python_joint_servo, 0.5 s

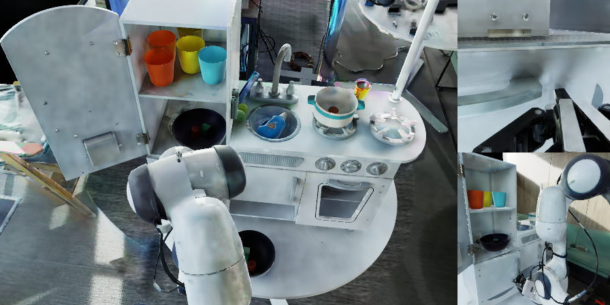R joints 33 40 -4 -141 -156 106 91, 533 183 180, 96 6 -26, -26 -2 -96, 0. Camera -204 -18 1320, 65 12 -75, 19 -98 1
arm.servo_j([0.581, 0.696, -0.076, -2.452, -2.721, 1.859, 1.583])
arm.gripper.move(0.000)

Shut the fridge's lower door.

arm.servo_j([0.599, 0.709, -0.140, -2.379, -2.762, 1.984, 1.600])
